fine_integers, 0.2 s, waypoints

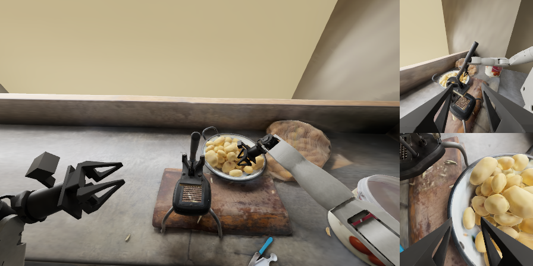R 662 -183 197, 10 59 -80, 96 -26 -7, 55. L 344 262 530, 50 -87 0, -87 -50 0, 57. Base. Camera 155 62 810, 79 -1 -62, 0 -100 1
66249,-18304,19708,-21043,-15833,-6305,5532,34395,26184,53007,15788,-9150,15797,5742,0,0,0

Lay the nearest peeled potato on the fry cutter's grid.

66248,-18309,17009,-21022,-15815,-6247,5582,34406,26196,52988,15778,-9150,15779,5727,0,-1,0
